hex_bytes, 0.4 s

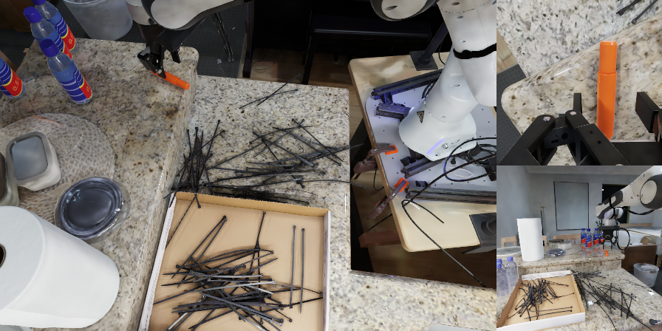R -215 670 635, 1 100 0, -53 0 -85, 56. Camera 841, -1 89 45, 100 1 0

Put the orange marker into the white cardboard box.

7F28019438087FB806D05
